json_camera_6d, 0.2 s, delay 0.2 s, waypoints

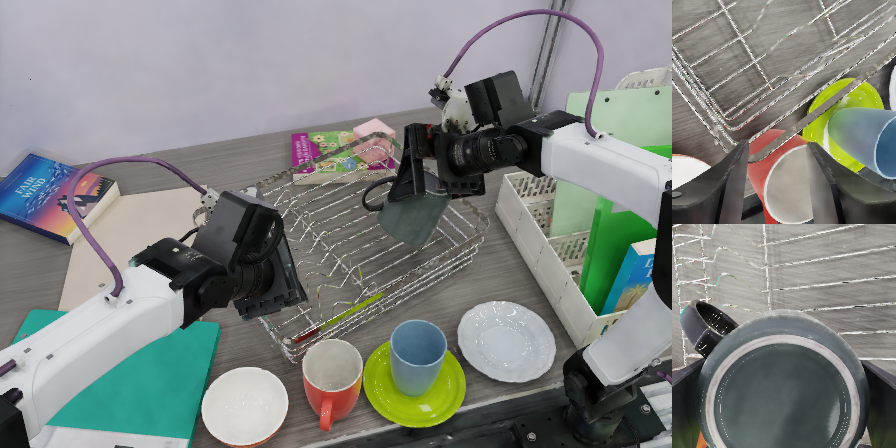R 123 -49 1019, -62 12 77, 78 -3 63, 88. L -66 98 902, 29 4 96, 91 -33 -26, 35. Camera 890, 0 -69 -72
{"right": {"position": [0.123, -0.049, 1.019], "rotation": [-0.094, -0.993, 0.073, 0.778, -0.027, 0.628], "gripper": 0.088}, "left": {"position": [-0.066, 0.098, 0.902], "rotation": [-0.310, -0.942, 0.132, 0.905, -0.335, -0.262], "gripper": 0.035}}

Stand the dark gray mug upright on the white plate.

{"right": {"position": [0.103, -0.060, 0.988], "rotation": [0.252, -0.957, 0.144, 0.624, 0.275, 0.732], "gripper": 0.046}, "left": {"position": [-0.059, 0.052, 0.917], "rotation": [-0.487, -0.845, 0.222, 0.648, -0.520, -0.557], "gripper": 0.048}}
